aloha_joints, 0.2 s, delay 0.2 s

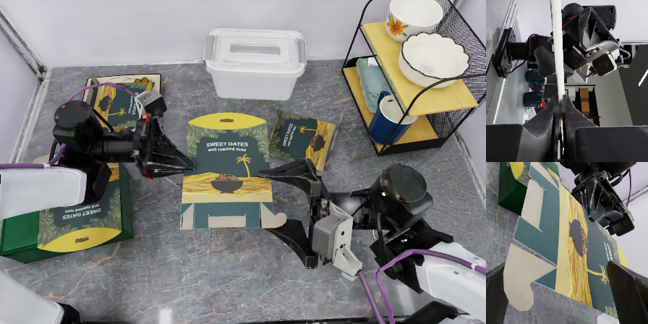R joints 28 66 20 44 -62 -50, 201 -39 216, -1 100 0, 66 0 75, 84. L joints -8 99 39 57 81 -88, 274 91 209, 1 -100 0, 2 0 100, 2. Camera -2 -8 707, 49 1 -87, 0 -100 -1
[-0.147, 1.727, 0.683, 0.996, 1.412, -1.530, 0.02, 0.494, 1.156, 0.356, 0.775, -1.077, -0.873, 0.99]

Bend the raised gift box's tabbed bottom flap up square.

[-0.147, 1.727, 0.683, 0.996, 1.412, -1.530, 0.00, 0.523, 1.113, 0.349, 0.735, -1.046, -0.716, 1.00]
